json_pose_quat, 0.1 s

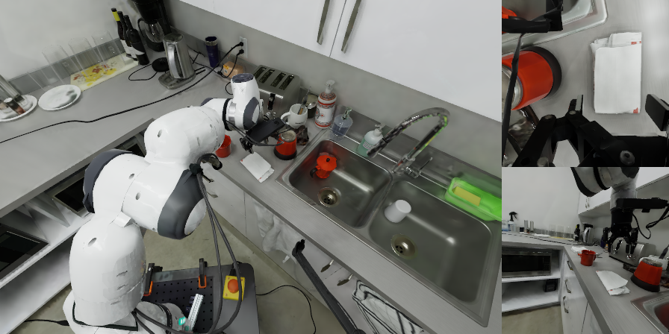R 585 -393 137, 0 -18 -98, -47 87 -16, 73. Camera -41 -291 862, 59 -6 -81, -11 -99 0
{"arm": {"position": [0.585, -0.393, 0.137], "rotation": [0.022, 0.244, -0.965, 0.089], "gripper": 0.073}}

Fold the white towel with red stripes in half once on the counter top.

{"done": true}
